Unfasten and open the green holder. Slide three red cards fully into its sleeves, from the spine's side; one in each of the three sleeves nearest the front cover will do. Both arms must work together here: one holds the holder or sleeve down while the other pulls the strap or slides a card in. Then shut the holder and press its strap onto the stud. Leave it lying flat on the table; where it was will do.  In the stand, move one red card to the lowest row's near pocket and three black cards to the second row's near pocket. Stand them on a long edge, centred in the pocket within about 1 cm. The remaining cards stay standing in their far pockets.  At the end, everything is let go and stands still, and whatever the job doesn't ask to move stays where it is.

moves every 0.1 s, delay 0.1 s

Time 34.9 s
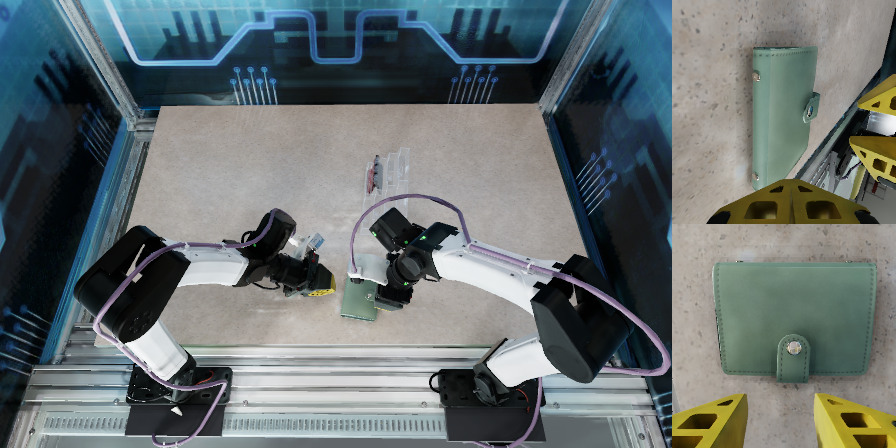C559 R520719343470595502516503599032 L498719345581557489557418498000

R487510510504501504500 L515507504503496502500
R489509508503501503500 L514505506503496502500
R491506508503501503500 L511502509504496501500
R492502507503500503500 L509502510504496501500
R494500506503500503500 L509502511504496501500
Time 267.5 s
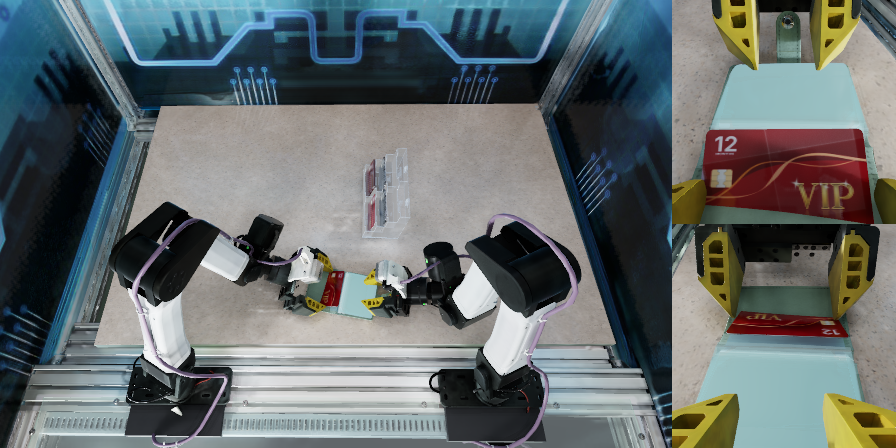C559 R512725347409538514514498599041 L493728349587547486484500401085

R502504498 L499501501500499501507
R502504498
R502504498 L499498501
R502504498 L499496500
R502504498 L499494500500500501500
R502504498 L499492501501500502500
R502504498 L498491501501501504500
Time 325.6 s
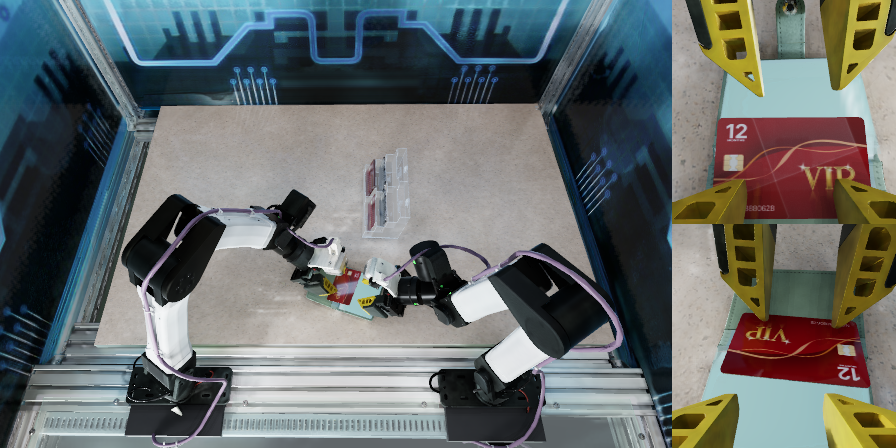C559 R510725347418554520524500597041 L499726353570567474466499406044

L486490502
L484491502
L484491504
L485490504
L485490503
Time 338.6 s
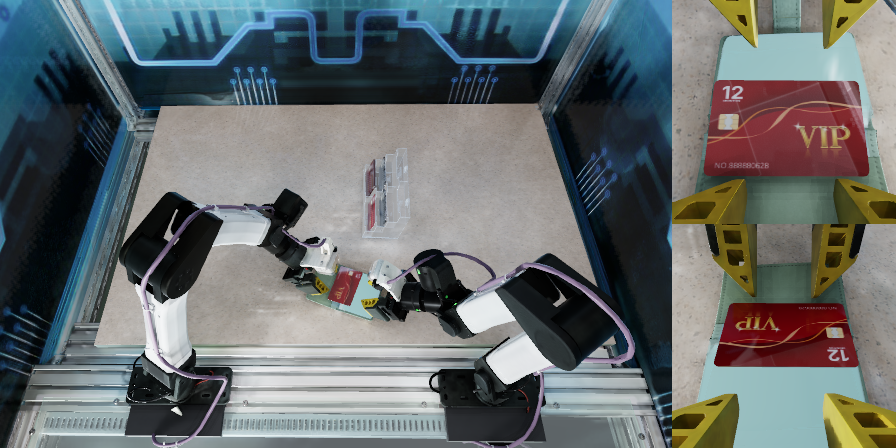C559 R513725347421554529535500594041 L494728353569568474465498406044

hold
L502500499
L504500499
L505500498
L506500497
L507500497
L509500497
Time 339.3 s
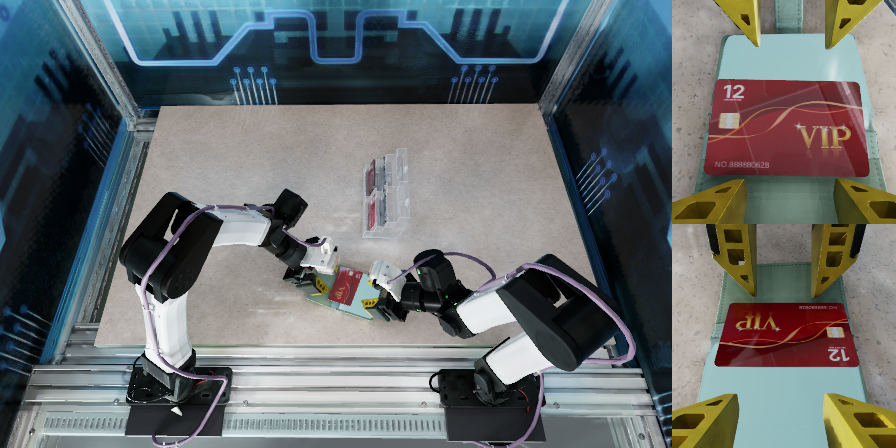C559 R513725347421554529535500594041 L495728353569568474467497406044

L507500498
L506501498
L506501498
L506501498
L506501498
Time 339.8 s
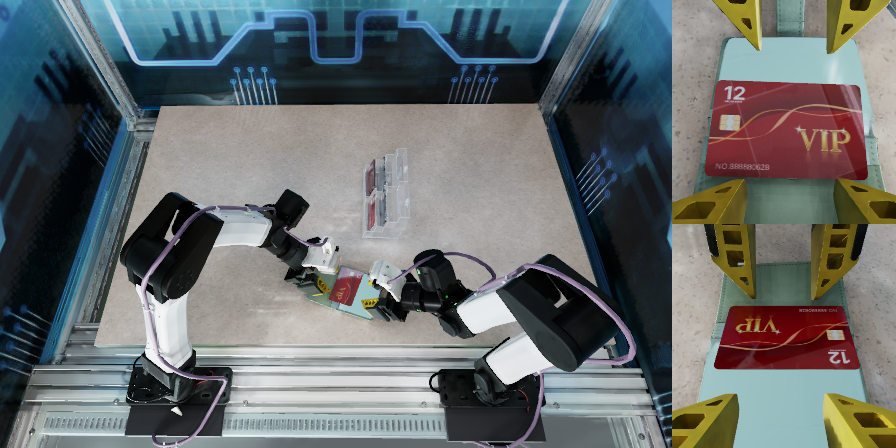C559 R513725346421554529535500594041 L495727353569568473468496405044

L506501498
L505501498
L505500499
L504500499
L504500498
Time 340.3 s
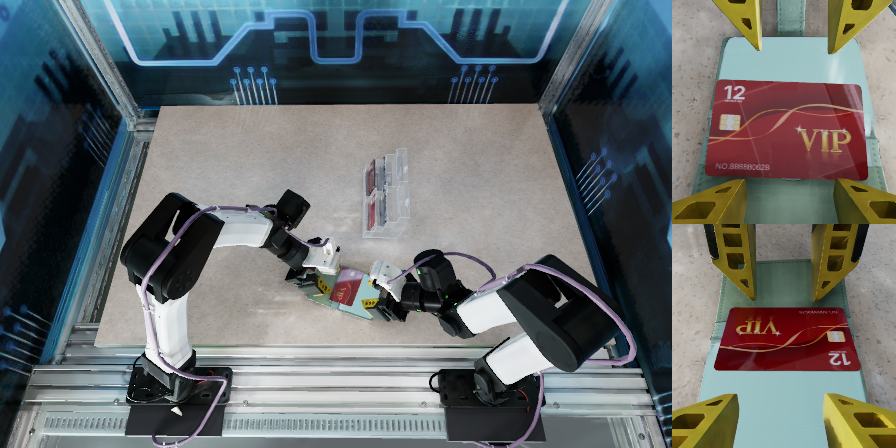C559 R513725346421554529535500594041 L496728353568568474468496405044

L505499498
L505498498
L506497498
L508497497
L509497497
L511497496
L511497496
L510496496
L508496497
L507496497
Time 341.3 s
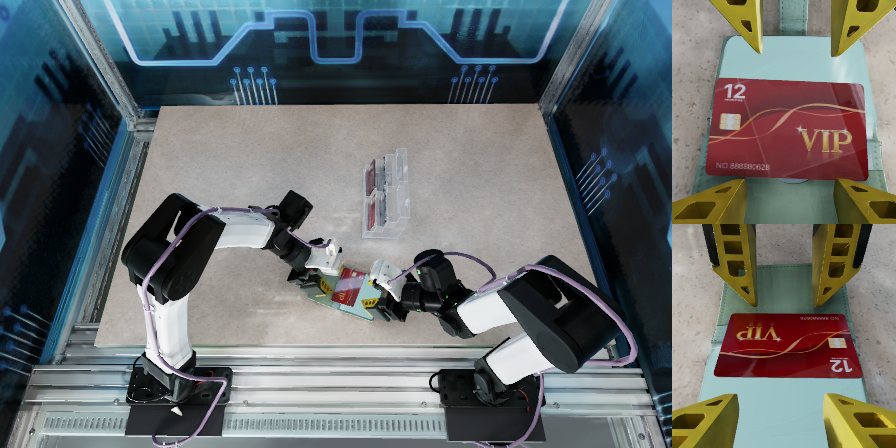C559 R513725346421554529535500594041 L497728353568569474468497405044

L507496497
L507496497
L507496497
L507496497
L507495497
L507494497
L507494497
L507493497
L507493497
L507493497
L507493497
L507493497
L507493497
L507493497
L507493497
L507493497
L505492498
L502491499
L500491499
L498490500
L496489501
L494489502
L492488503
L490487503
L491488502
L492488502
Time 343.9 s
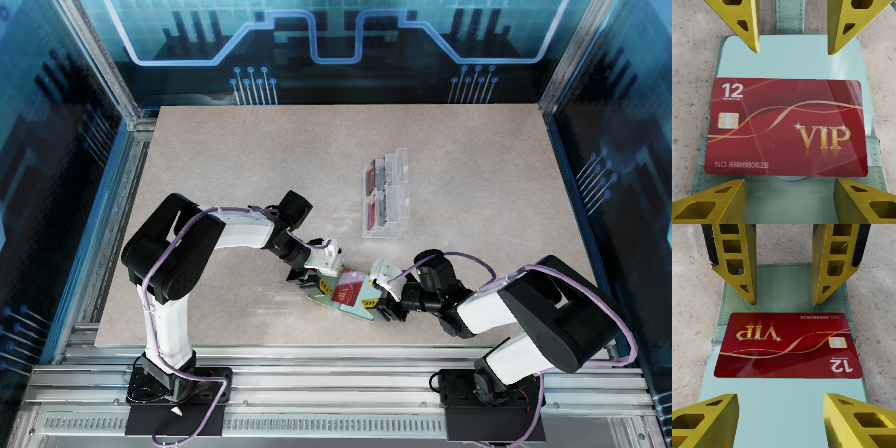C559 R513725346421555529535500594041 L496728353568569474466498406044

L494487502
L495487502
L495487502
L495487502
L496487502
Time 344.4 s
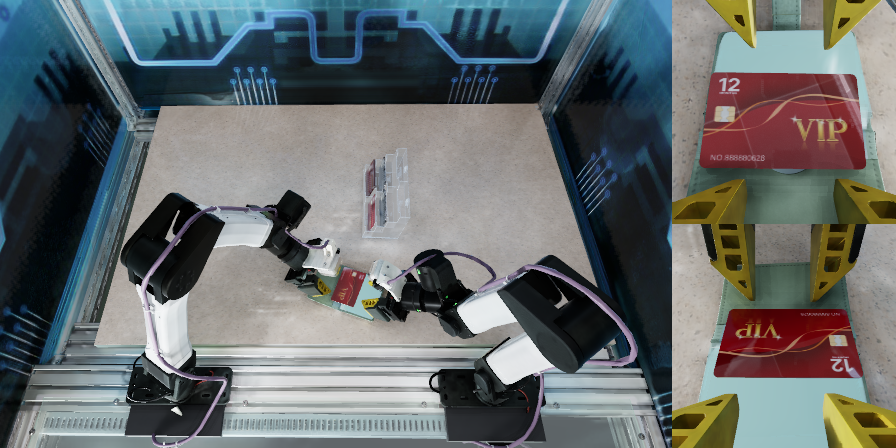C559 R513725346421555529535500594041 L495728353568569474466497406044

L499489502
L500494501
hold
hold
hold
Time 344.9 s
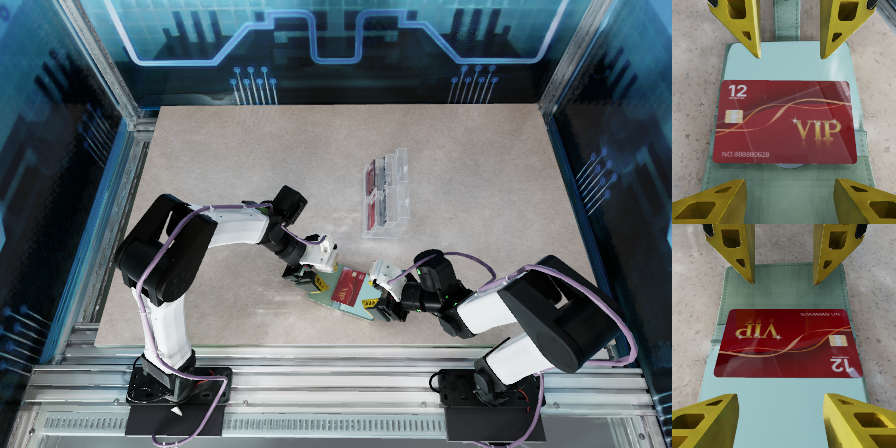C559 R513725346421555529535500594041 L494725353569568474465498406044

L500503500
L500505500
L500506500
L500508500
L500510500
L500512500
L500512500
L499512499
L499512499
L499512499
L499512499
L499512499
L499512498
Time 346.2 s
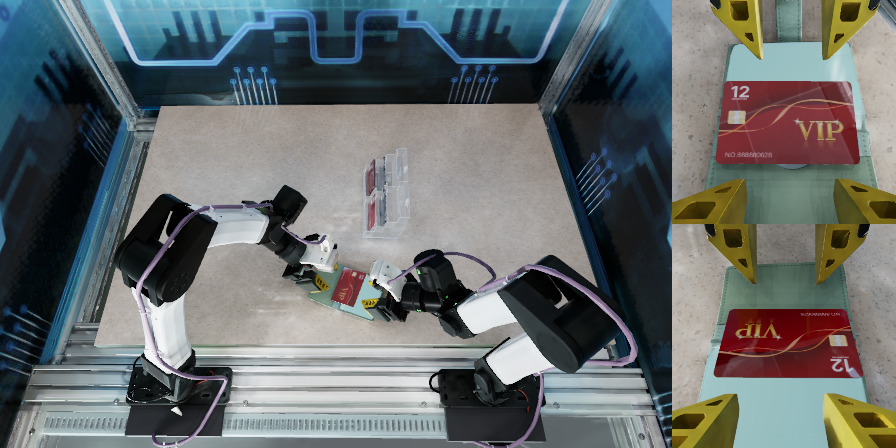C559 R513725346421555529535500594041 L495724354569567474465499406044

L498511497
L498508496
L498504498
hold
hold
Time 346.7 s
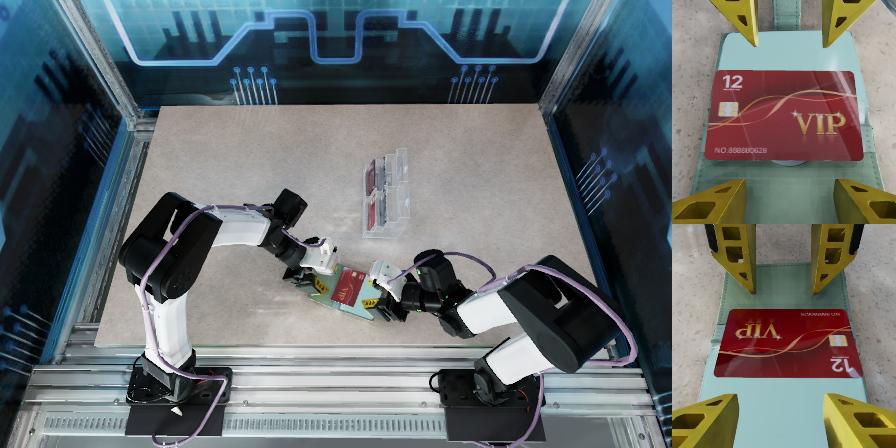C559 R513725346421555529535500594041 L494727353569568473465498406044

hold
L502501499
L504501498
L506500497
L508500496
L508499496
L509499495
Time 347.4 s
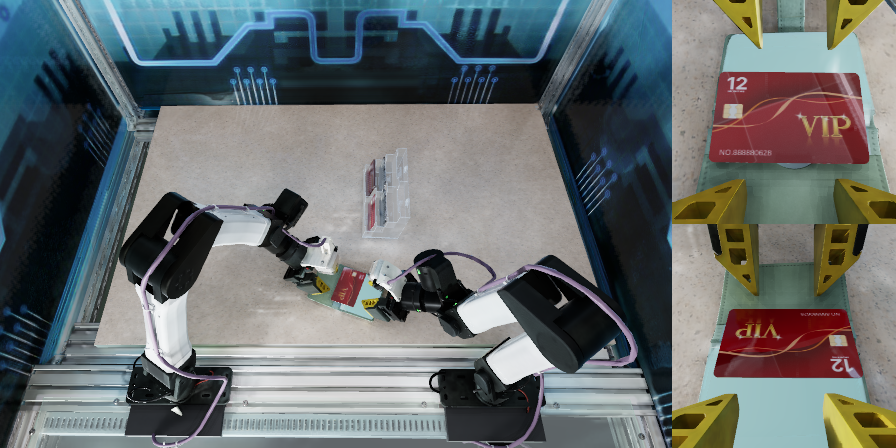C559 R513725346421555529535500594041 L495727354569567474466499406044

L509499496
L508498497
L509498497
L509498497
L511498497
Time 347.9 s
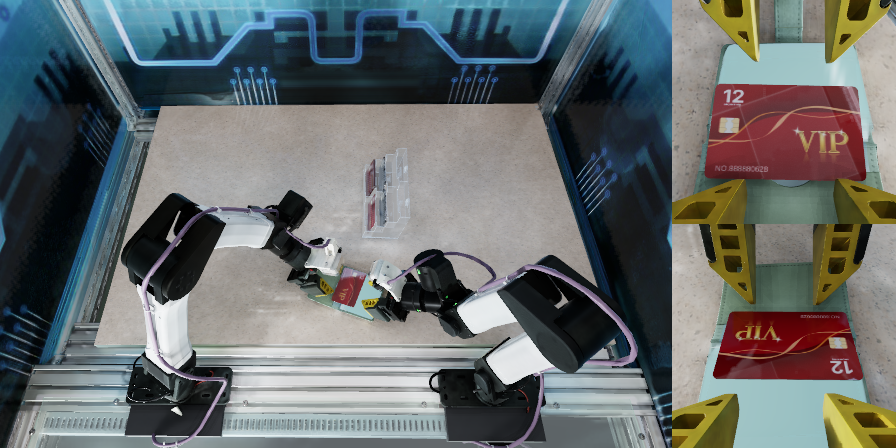C559 R513725346421555529535500594041 L497727352569567473466497406044

L513498496
L512498497
L512497497
L511497497
L511497497
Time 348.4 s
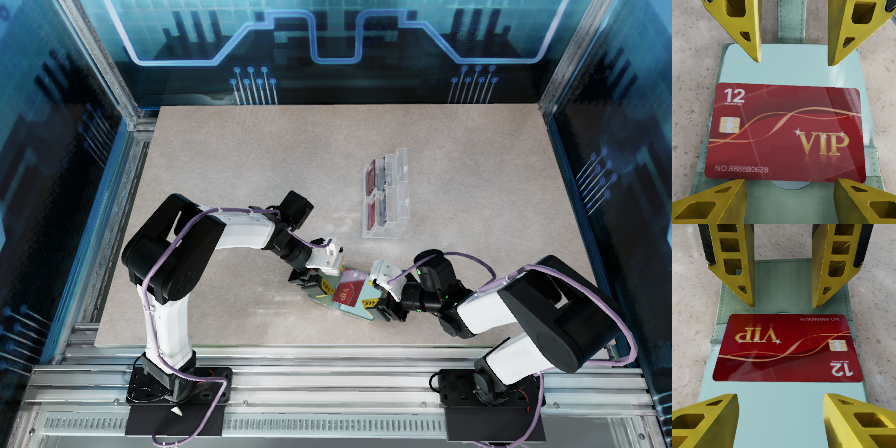C559 R513725346421555529535500594041 L497727352569567474468496405044

L511497497
L511497497
L511497497
L511497497503502500500
L512497497503502500500
L513496497503502500500
L514496496503502500500
L515496496503502500500
L517495496503502500500
L518495495503502499500
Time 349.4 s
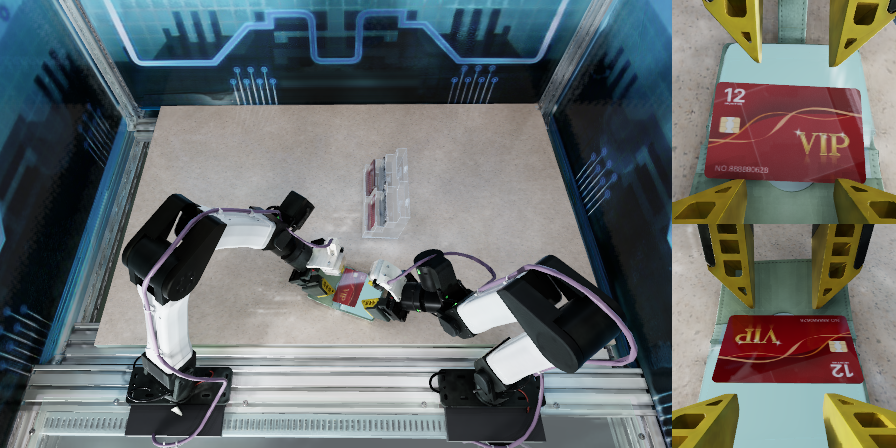C559 R513725346421555529535500594041 L498727352569568474468495405044

L517495495503502499500
L517495495503502499500
L517495495503503499500
L517494496503503499500
L516494496503503499500
